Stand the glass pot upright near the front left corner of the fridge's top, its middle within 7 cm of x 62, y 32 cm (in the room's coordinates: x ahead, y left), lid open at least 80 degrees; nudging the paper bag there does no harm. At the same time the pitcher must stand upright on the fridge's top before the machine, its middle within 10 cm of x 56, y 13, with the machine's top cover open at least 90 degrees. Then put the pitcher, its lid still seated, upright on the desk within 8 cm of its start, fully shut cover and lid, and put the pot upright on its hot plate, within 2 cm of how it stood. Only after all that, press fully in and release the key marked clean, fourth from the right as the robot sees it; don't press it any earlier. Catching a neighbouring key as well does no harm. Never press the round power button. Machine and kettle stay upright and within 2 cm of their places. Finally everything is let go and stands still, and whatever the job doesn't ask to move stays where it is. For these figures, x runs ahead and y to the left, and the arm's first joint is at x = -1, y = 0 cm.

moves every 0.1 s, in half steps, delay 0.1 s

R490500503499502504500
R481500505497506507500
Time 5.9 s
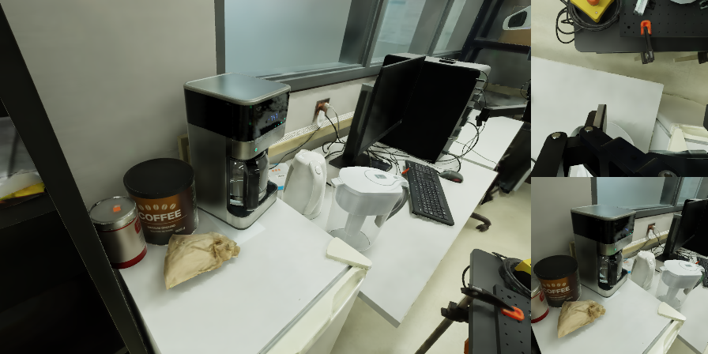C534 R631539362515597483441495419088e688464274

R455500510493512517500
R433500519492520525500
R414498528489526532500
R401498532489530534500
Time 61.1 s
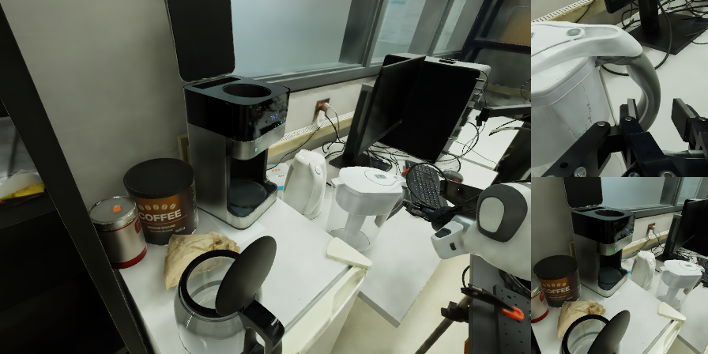C534 R622618401486535593598521507038e639475330

R501498496
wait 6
R499500508
R499502514
R496510531
R495516545
R497520546
R498528544e477526525
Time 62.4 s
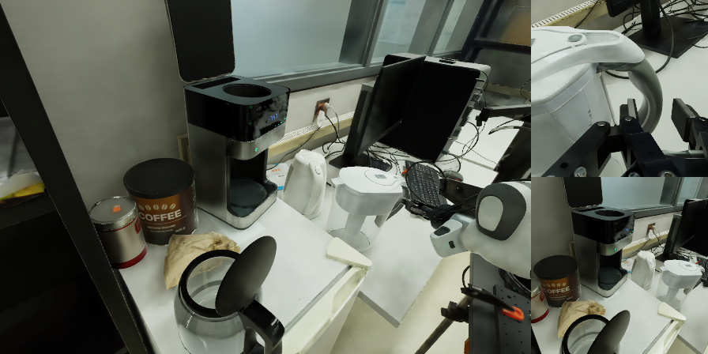C534 R622617403485534593597521508038e639475331

R499534540e473528524
R499536536494502500500
R494536532495502502500
R493536528495502502500
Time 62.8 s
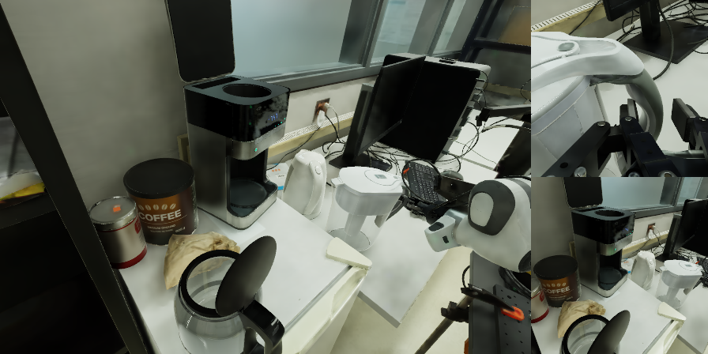C534 R622618409486533593598519508038e637477332

R496536526494502504500
R496534526494502504500
R497532525494502504500e473524513
R496530520492504503500e475520509
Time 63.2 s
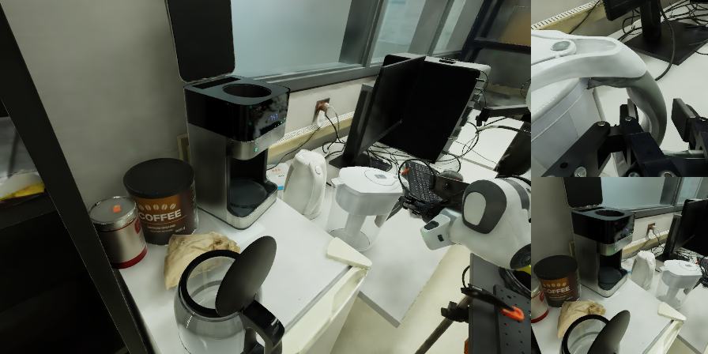C534 R622619411486532594598519508038e635479334

R495528513492502503500
R494526509494502504500
R499524508494504504500
R502524507494504504500
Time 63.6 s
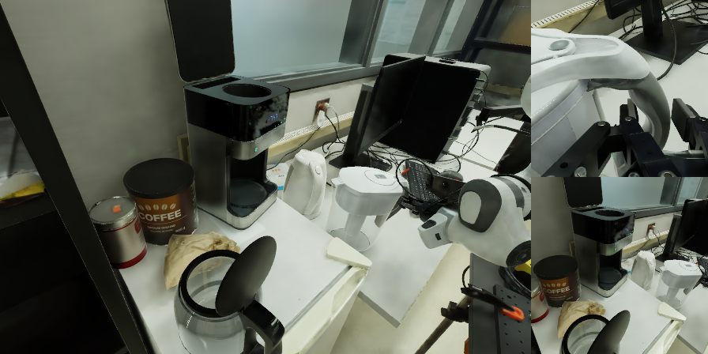C534 R621620412485533593598519509038e634480334

R502522507494504504500
R502520507494504504500
R500514504
R499508502
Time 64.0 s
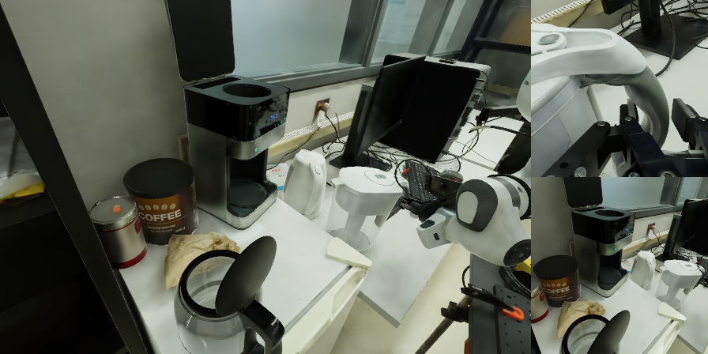C534 R621622413486535593598521507038e633481335

hold
hold
R503496499
R503496499
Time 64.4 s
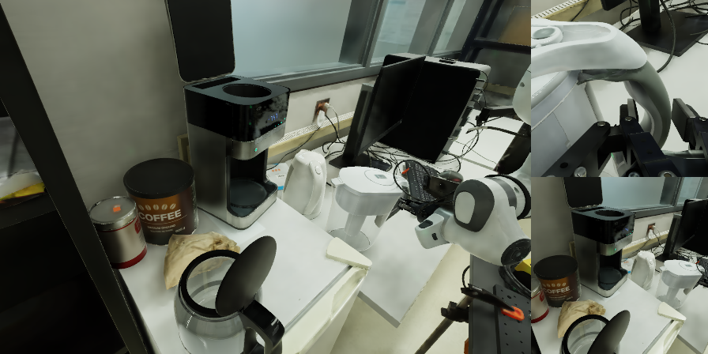C534 R621623413487535593598521506038e633482335

R503496499
R503496499
R501496498
R501496498
R501496498
R501496498
R501496498501500498462
R501496498501500498462
R499496497501500498466
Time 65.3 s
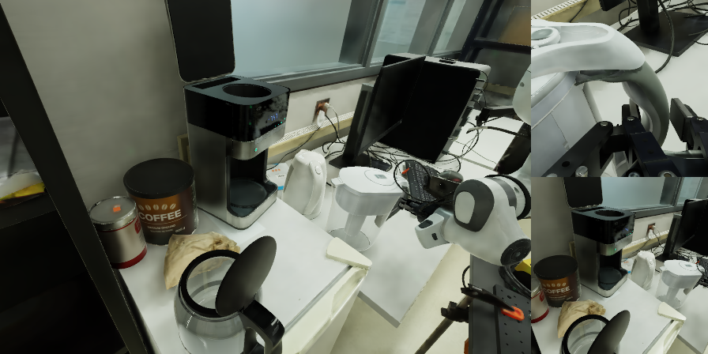C534 R621623413487535593598521506030e633482335

R501496498501498498475
R501496498500498500478
R501496498500498500478
R501496498500498500478
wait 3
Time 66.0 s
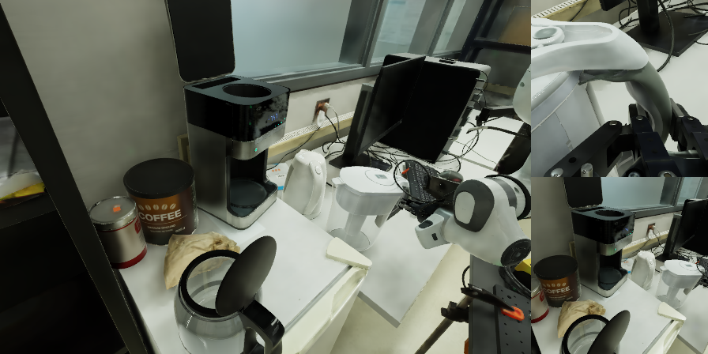C534 R621623413487536593598521506022e633481335

hold
R499482502
R499468502
R493432495
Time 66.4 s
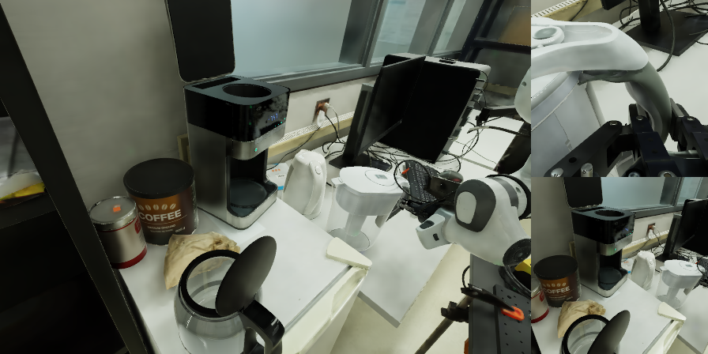C534 R621623412486536592598520507022e633480334

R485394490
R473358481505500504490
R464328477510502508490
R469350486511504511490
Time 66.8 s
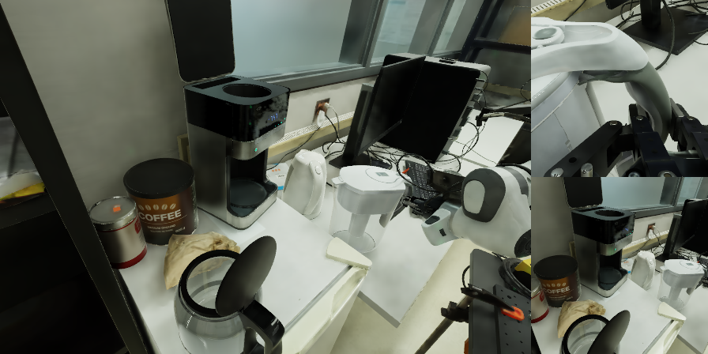C534 R621617409486540590598516508022e638474328

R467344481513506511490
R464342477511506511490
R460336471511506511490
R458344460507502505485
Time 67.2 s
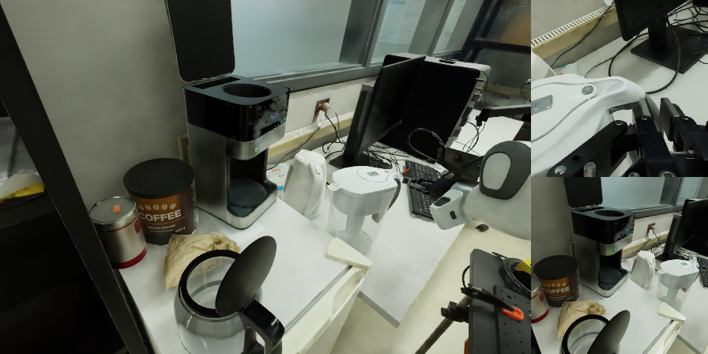C534 R616598406486537592598520507012e650464312

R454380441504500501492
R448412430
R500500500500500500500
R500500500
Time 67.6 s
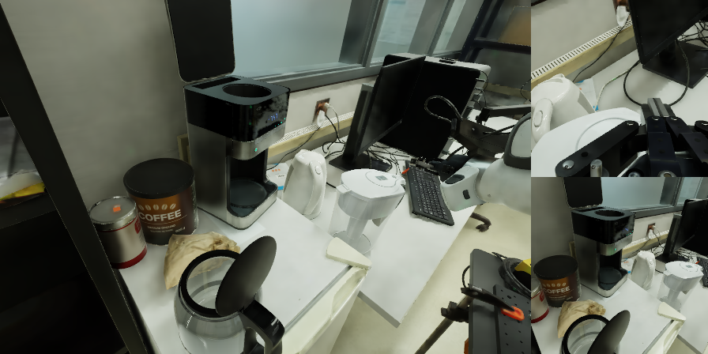C534 R609580400484535592597522508000e662459295

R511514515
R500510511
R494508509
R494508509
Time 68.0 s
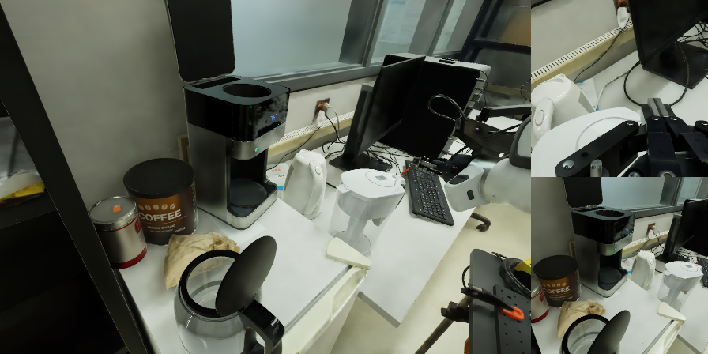C534 R610580400484535592597521509000e664459294

R503518510500502500536
R508526512500502500536
R526548515502500501532
R542566519504500501523
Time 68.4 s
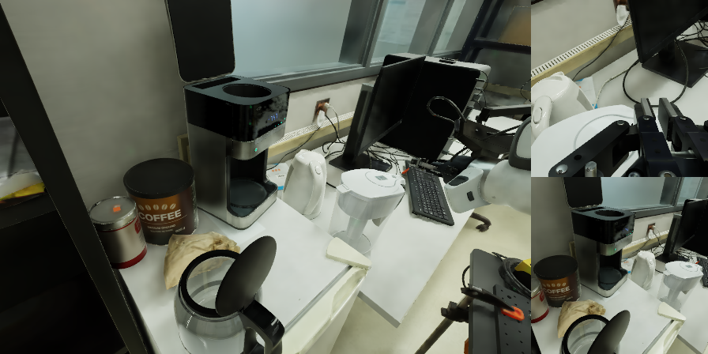C534 R611582400484535592597521509022e662459296

R541562516504500501514
R541572516506500502505
R539578515505500504500
R541584516507500505500
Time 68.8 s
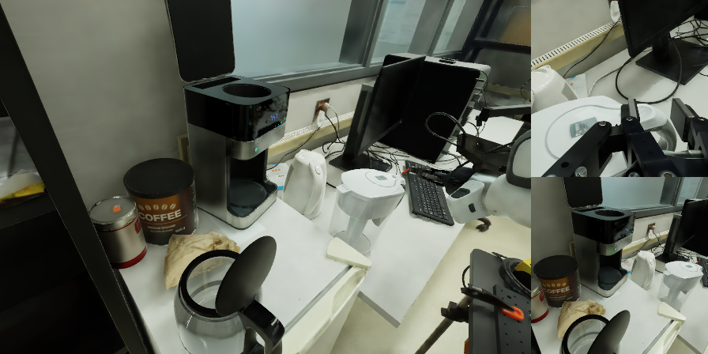C534 R617589401484534593597520509036e658460302

R535598516505500504500
R524604516507498503500
R513604516506498502500
R505584515
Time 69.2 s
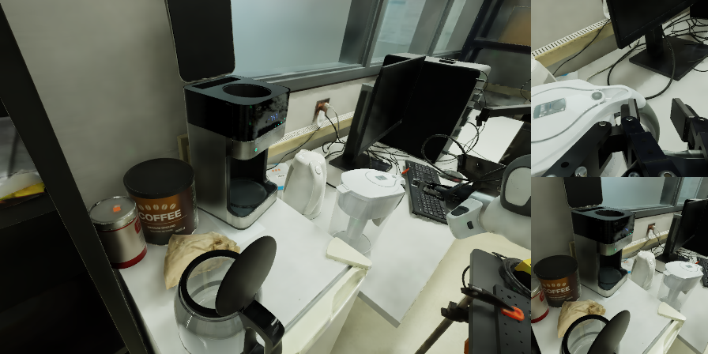C534 R623600401484531594597520510036e649465313

R492574516503496503500
R483562517505496504500
R480556514505496504500e426556552
R480552512504496506500e427554542
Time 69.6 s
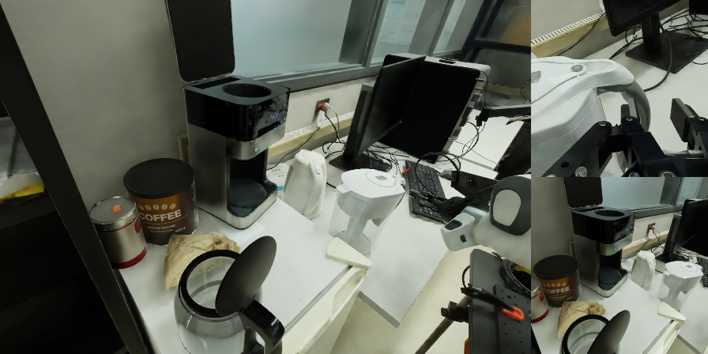C534 R624610402484530594598519511036e640471323

R481546510503498503500
R486538509
R491532512
R496528511505502504500
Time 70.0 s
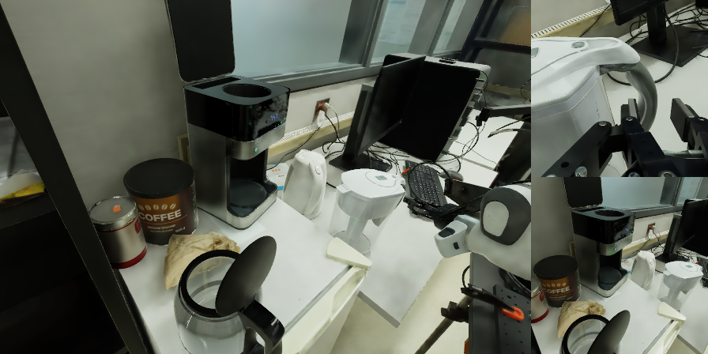C534 R622615402482530594597520513036e633476327

R496528511505502504500e445540515
R496528509505502504500e441540509
R493522508
R493516506
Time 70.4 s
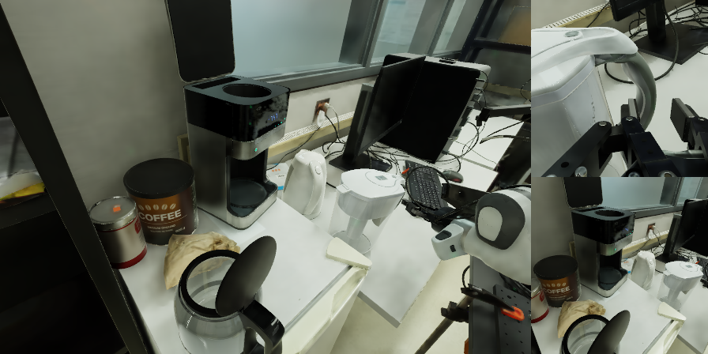C534 R622618403482529594597520513036e630479329

R495510507
R501506509
R501504509
R501502509
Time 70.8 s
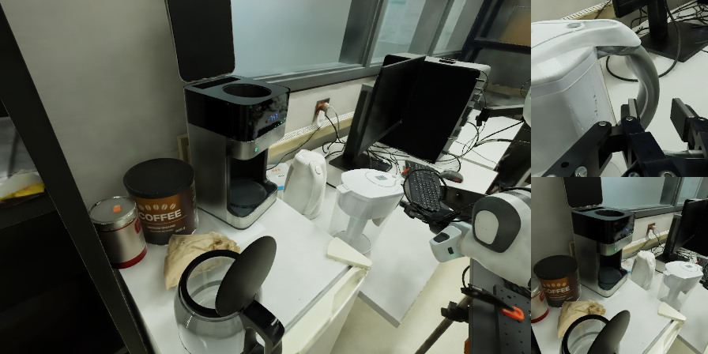C534 R622619403482529594597520513036e627481329

R498504506
R497506503
R497504501
hold
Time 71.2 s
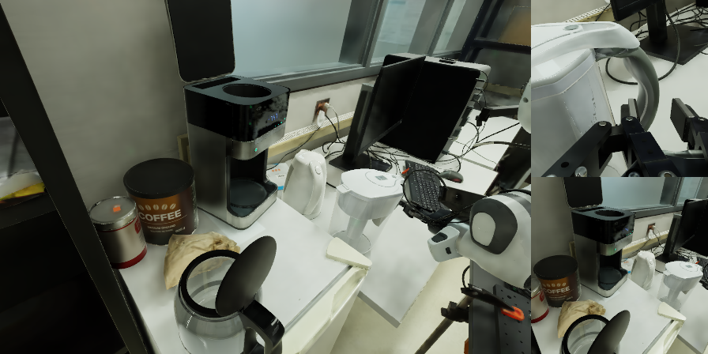C534 R621620404482527594597521512036e625482329

hold
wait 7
R499498508500498500500
R499500519
R497502535500494500500
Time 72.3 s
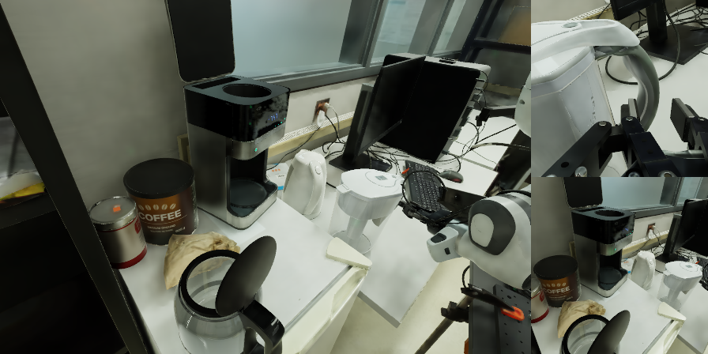C534 R622620405482527595597521512036e625482330

R492506546501492498500e484516507
R492512546499492497500e476520506
R492520542496494499500
R486526531496494499500
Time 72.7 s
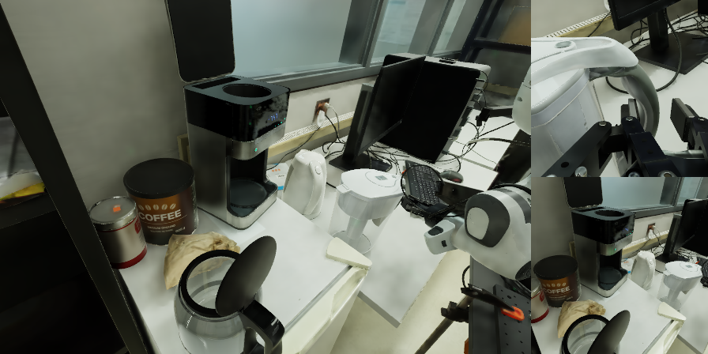C534 R622618411481525595597521514036e624483330

R485528526496494499500
R489528523496494499500e463528501
R492528520494494498500e463526496
R490526520494494498500
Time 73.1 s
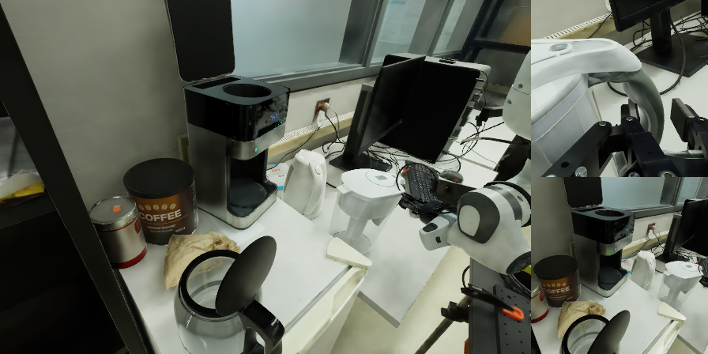C534 R621619414480524595597521515036e622485330

R490524520494496498500
R491524518494496498500
R493520512494496500500e472520493
R493518508496496500500e475518492
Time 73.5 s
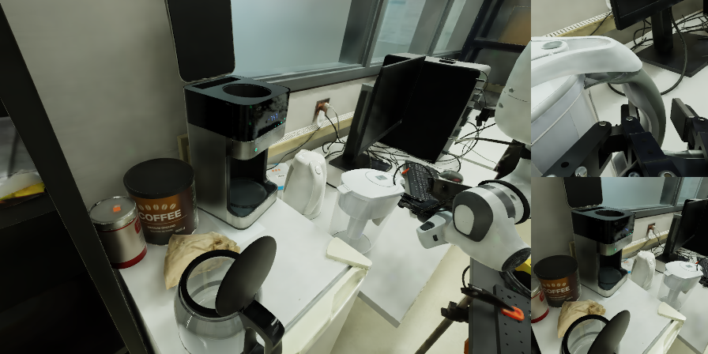C534 R620620416480525595597521515036e619487330

R491518505496496499500
R491518505
R491516505
R491514505
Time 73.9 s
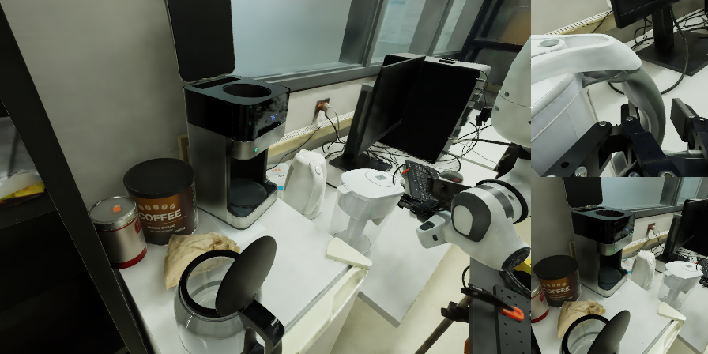C534 R620621417479525595597521516036e616488329

R493512502
R493508502
R494504500
R494502500
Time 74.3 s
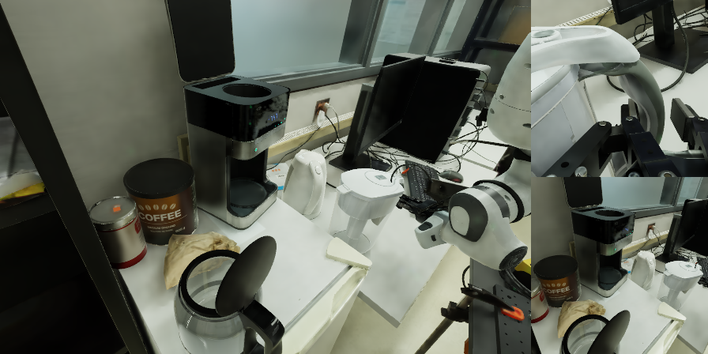C534 R620622417479526594597520516036e615489329

R494500498
R494498498
R496498499
R496498499
R497496497
R499496497
R499496497
R499496497
R499496497
hold
R497496501500496500492
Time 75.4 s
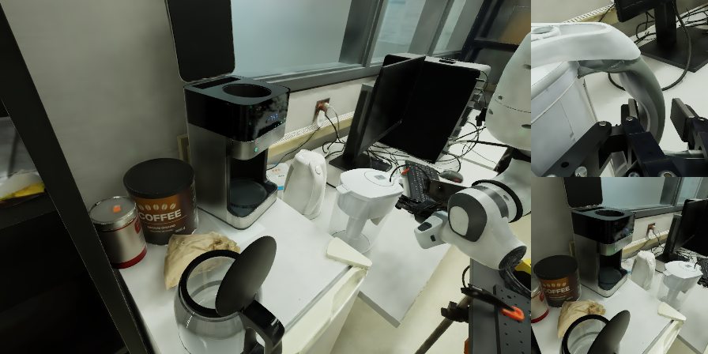C534 R619623417478527594597520517036e615490329

R496496505500492500492
R496496509500494500495
R500494515e480510486
R503494514e478510485
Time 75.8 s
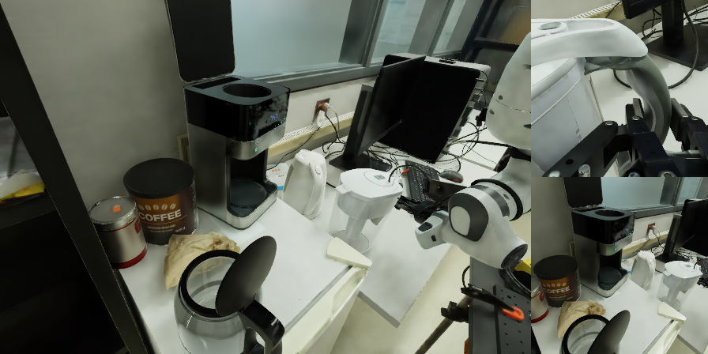C534 R618623417475527593596520520028e615490329

R504496512
R505500510
R507502509
R509504510
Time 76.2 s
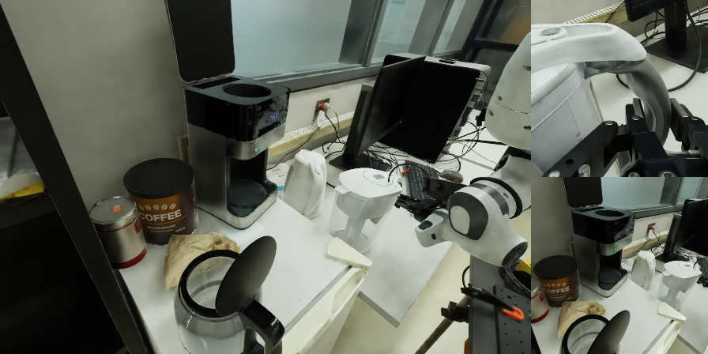C534 R617622418474527593596521521028e613490327

R507502509
R506502507
R505500504
R504500501
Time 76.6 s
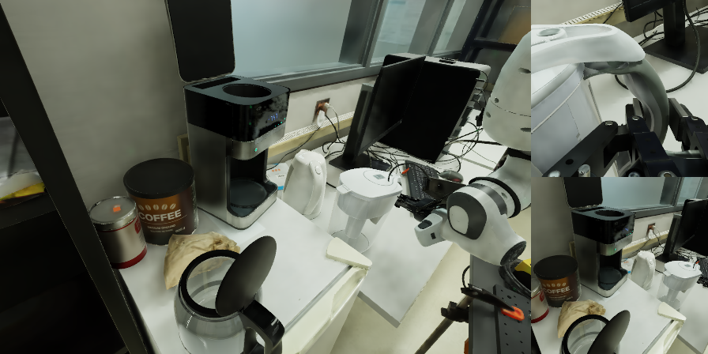C534 R618622419474527593596521520028e613491327

R504500500
R504500501
R504500501
R504500501
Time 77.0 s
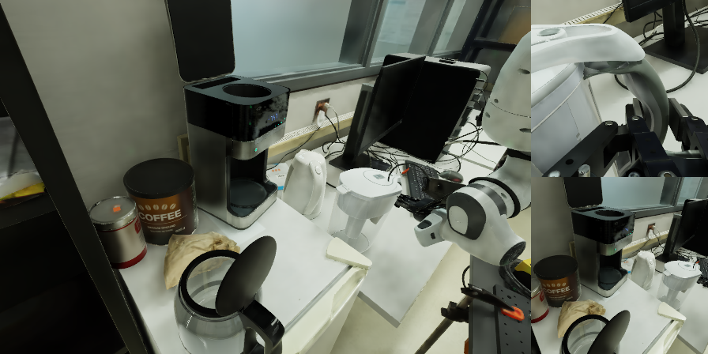C534 R618622419475527593596521520028e612491327

R504500501
R504500501
R504500501
R504500501
R504500501500500500472
R504500501500500500472
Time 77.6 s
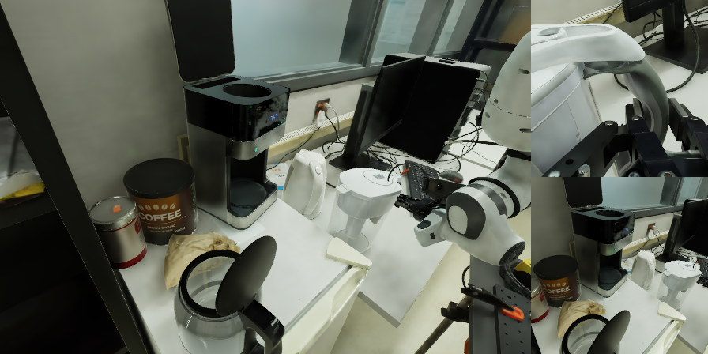C534 R618622419475527593596521520026e612491327

R506500500500500500476
R504500501500500500476
R504500501500500500476
R504500501
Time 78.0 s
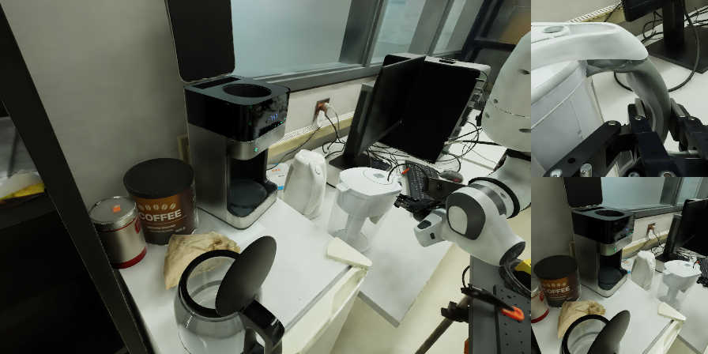C534 R618623419475527593596520520024e612491327

R504500501
R504500501
hold
R504498495
R505498487500504500490
R508498473500506500490
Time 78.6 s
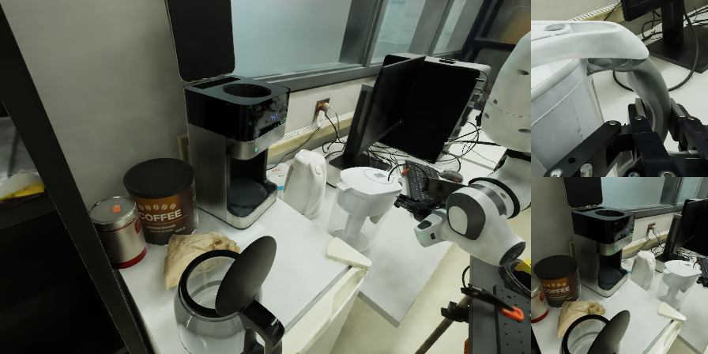C534 R618623419475527593596520520024e612491327

R512496458500510500490e481496467
R512496459500508500490e478498463
R510496452500508500490
R510496452499508502490
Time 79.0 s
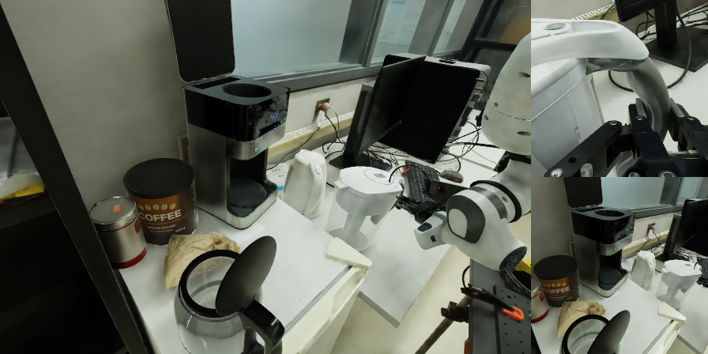C534 R619623416479527594597520516022e611491325

R510498452499508502490
R506498457499506502490e483496466
R502498458e483496466
R499498459499502504490
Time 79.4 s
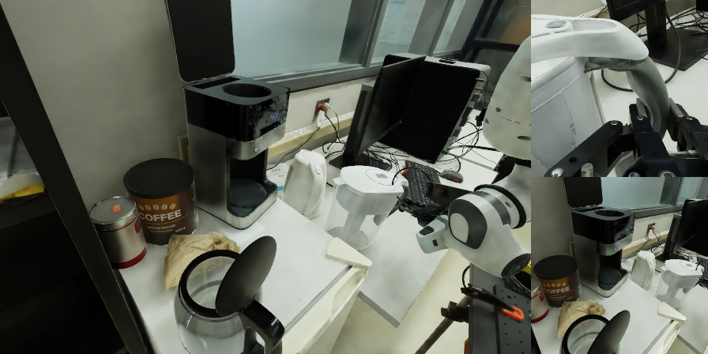C534 R621622413483526595597519512021e609491322

R498500461
R498500467
R495500470
R492500471497498503514
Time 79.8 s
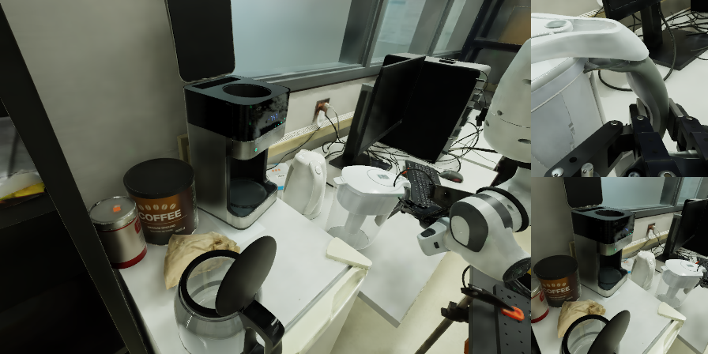C534 R622622412485526595598519510021e608491321

R491500473497498503511
R491500473497498503511
R494498478e492496477
R497494486e494496483
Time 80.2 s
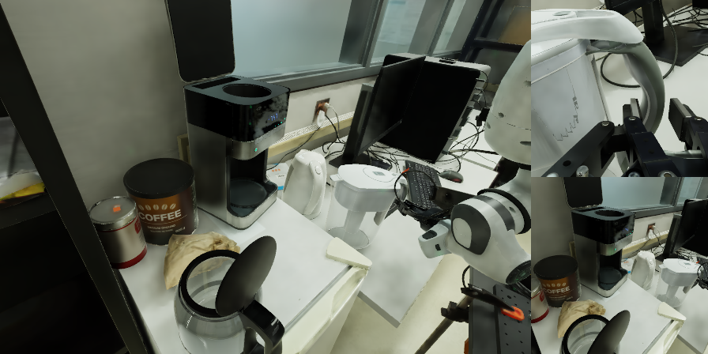C534 R621623409484527595597521511032e607491319

R501494496
R503494503
R504496506
R502496505
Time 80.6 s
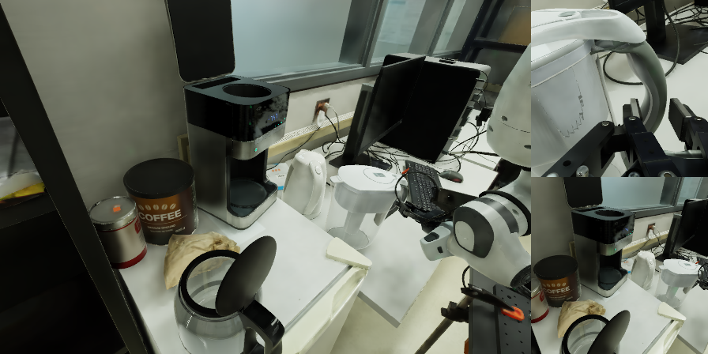C534 R621623408483527595597521511032e606491317

R499498504
hold
R497500507
R497500514
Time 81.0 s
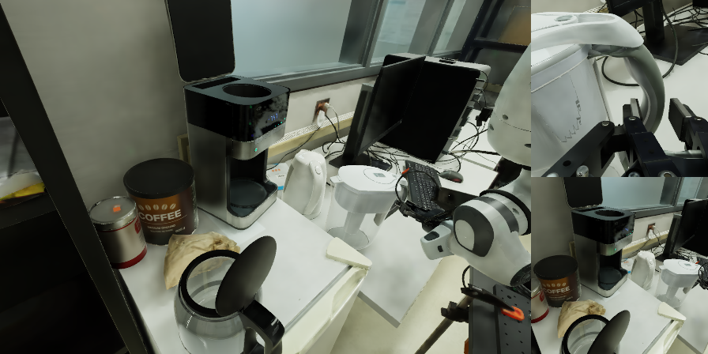C534 R621622408484527595597521511032e607491317

R495502517
R496502516
R495504513
R496506509
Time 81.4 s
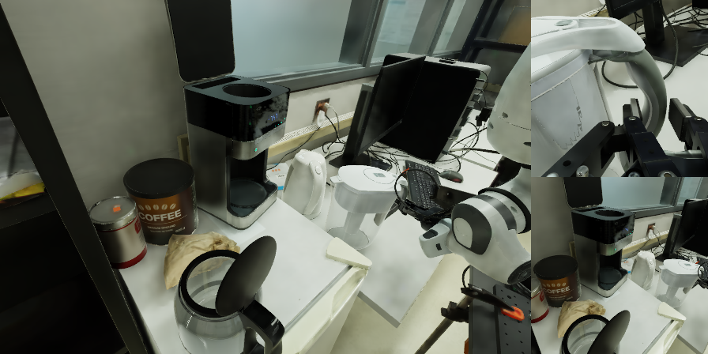C534 R621622409484527595597522510032e607490317

R499506508
R500506506
R500506506
R498506506
R499506504
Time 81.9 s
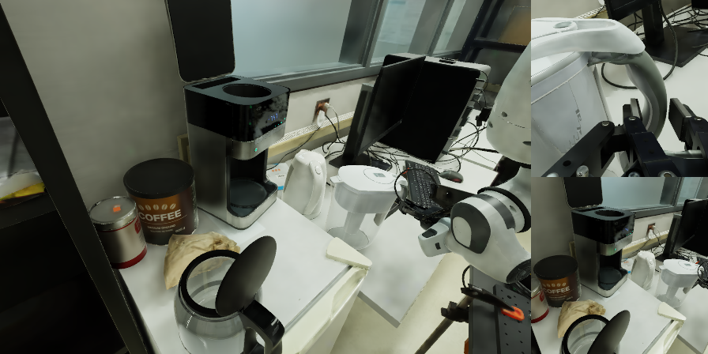C534 R621622410485527595597522510032e607490318

R497506503
R497506501
R498506499
R499504497
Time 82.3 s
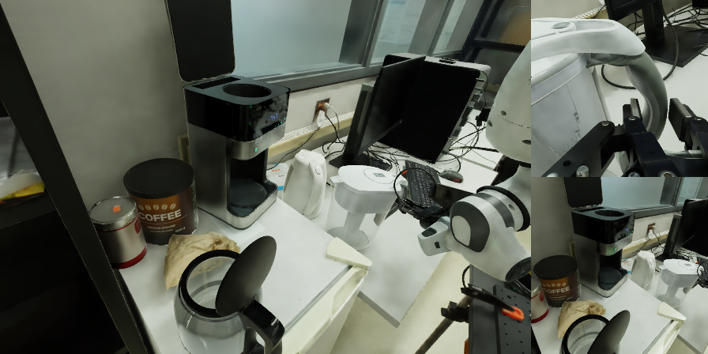C534 R621622410484527595597521510032e607491318

R499504497
hold
hold
hold
